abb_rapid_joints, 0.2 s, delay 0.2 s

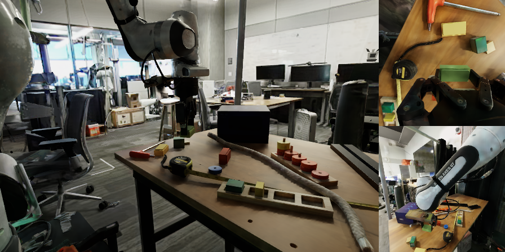R joints 32 15 -7 -121 3 138 80, 523 253 84, 1 3 -100, 84 55 2, 64. Camera 61 -304 257, 63 75 -21, 76 -65 -3
MoveAbsJ [32.0,15.1,-6.6,-121.4,3.5,138.1,80.0], vmax, fine, tool0;
g_MoveTo 63.6;

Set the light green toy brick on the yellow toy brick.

MoveAbsJ [38.2,17.3,-3.2,-120.8,0.1,138.7,86.5], vmax, fine, tool0;
g_MoveTo 23.7;
